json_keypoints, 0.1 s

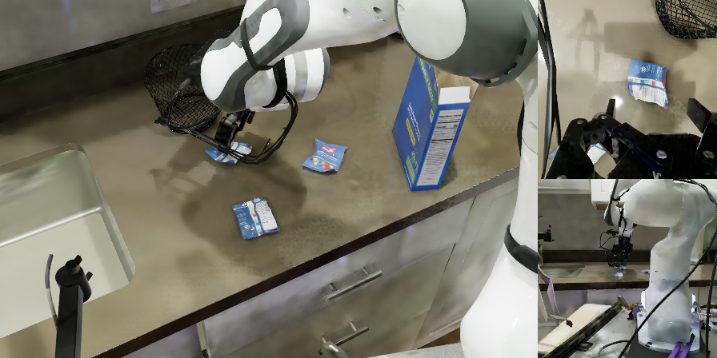R 546 286 76, 16 22 -96, 81 -58 1, 88. Camera -243 352 824, 66 -11 -74, -16 -99 0
{"arm": {"points": [526.4, 259.9, 191.5, 502.0, 317.5, 75.7, 589.9, 254.6, 76.3]}}

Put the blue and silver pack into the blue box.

{"arm": {"points": [531.7, 261.2, 178.2, 511.9, 323.3, 63.9, 597.5, 257.6, 64.4]}}
